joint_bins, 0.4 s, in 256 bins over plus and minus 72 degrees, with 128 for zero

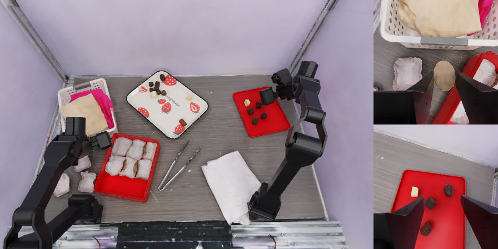R joints -22 112 85 -31 -24 -37, 473 -423 132, 60 20 -78, 36 -93 4, 50. L joints -2 58 40 -46 -8 -22, 234 324 107, 43 13 -89, 37 -93 4, 24. Camera -115 -48 920, 48 0 -88, -1 -100 0

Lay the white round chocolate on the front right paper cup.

128 128 128 128 128 128 148 165 121 112 137 143 157 50
